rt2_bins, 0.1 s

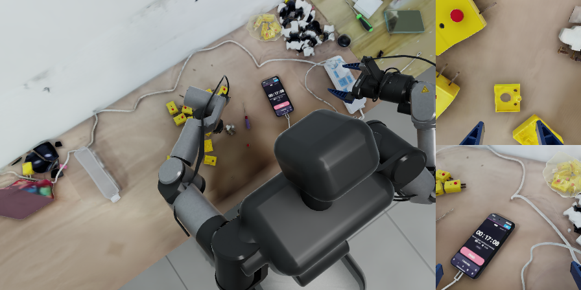R 241 -408 248, 75 32 -57, 37 -93 -3, 101. L 397 31 58, 1 -1 -100, -93 -36 0, 39. Camera 78 207 1336, 19 -13 -97, -57 -82 0

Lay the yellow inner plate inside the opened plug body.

0 128 128 128 128 128 128 0 128 126 129 128 128 127 162
